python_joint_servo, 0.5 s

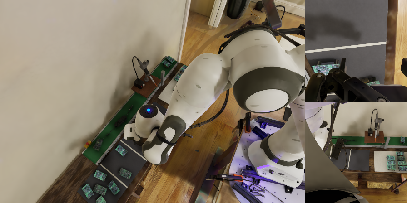R joints 15 41 11 -125 19 172 -75, 492 248 84, 2 19 -98, -98 21 2, 88. Camera 311 430 993, 27 -43 -86, -85 -53 0
arm.servo_j([0.261, 0.709, 0.186, -2.181, 0.340, 3.004, -1.303])
arm.gripper.move(0.088)

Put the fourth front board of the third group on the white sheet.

arm.servo_j([0.301, 0.816, 0.231, -1.995, 0.250, 2.916, -1.400])
